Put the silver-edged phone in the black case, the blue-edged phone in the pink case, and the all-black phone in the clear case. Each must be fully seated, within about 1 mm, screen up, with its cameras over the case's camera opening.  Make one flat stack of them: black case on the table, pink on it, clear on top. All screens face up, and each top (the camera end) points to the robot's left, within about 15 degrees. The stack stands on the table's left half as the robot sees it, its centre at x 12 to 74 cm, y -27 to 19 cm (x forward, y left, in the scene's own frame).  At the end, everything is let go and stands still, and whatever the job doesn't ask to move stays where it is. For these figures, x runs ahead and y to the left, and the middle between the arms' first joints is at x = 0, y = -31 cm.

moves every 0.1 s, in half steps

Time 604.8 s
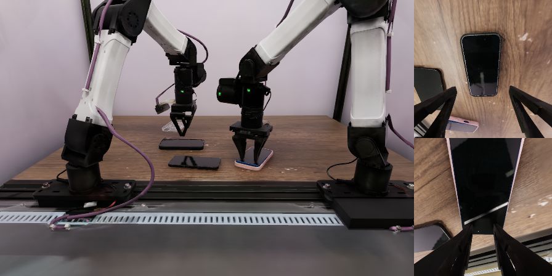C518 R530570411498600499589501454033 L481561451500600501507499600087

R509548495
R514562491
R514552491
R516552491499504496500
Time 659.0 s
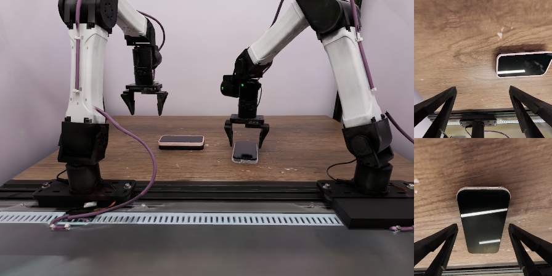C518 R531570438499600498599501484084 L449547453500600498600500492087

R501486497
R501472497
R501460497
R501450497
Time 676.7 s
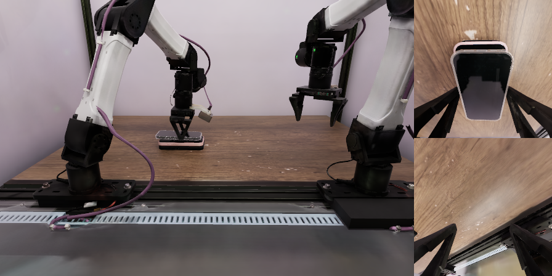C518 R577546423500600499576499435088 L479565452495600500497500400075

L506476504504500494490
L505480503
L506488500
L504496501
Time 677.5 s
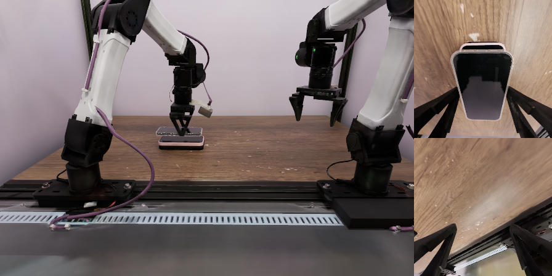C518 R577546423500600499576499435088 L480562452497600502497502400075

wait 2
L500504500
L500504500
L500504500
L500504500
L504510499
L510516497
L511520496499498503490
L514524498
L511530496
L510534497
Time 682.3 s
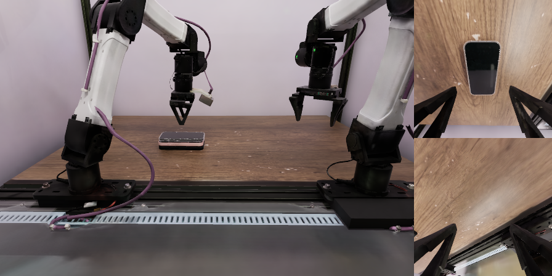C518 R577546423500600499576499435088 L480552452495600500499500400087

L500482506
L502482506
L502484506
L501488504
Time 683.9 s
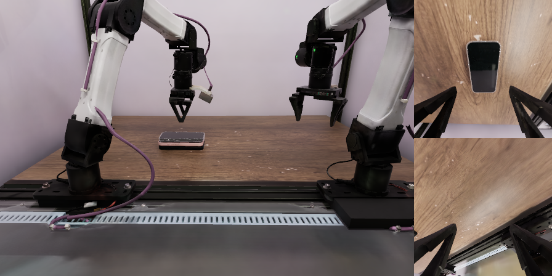C518 R577546423500600499576499435088 L480550452496600502498502400087

hold
hold
hold
hold
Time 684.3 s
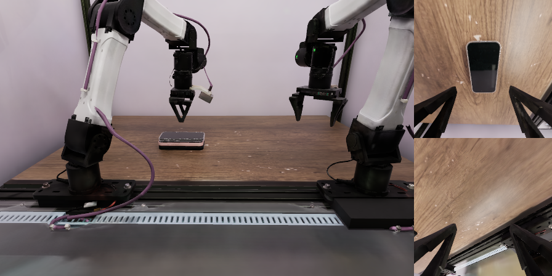C518 R577546423500600499576499435088 L480550452496600502498502400087

done
